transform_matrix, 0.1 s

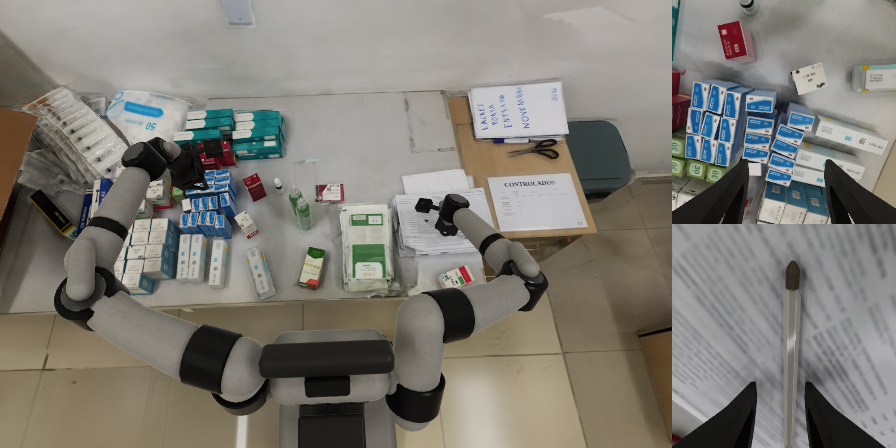R 429 -367 31, -4 -7 -100, 87 -49 0, 30. L 475 326 298, 8 -25 -97, -95 -30 0, 47. Camera -41 -17 1161, 40 0 -91, -2 -100 -1
right matrix: 0.493 0.869 -0.044 0.429 0.866 -0.495 -0.070 -0.367 -0.082 -0.004 -0.997 0.031; gripper: 0.030
left matrix: 0.287 -0.955 0.078 0.475 -0.923 -0.297 -0.246 0.326 0.258 -0.002 -0.966 0.298; gripper: 0.047

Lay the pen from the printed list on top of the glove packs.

right matrix: 0.475 0.880 -0.032 0.431 0.877 -0.476 -0.070 -0.367 -0.077 0.005 -0.997 0.027; gripper: 0.029
left matrix: 0.287 -0.955 0.079 0.475 -0.922 -0.298 -0.246 0.326 0.258 -0.002 -0.966 0.298; gripper: 0.049
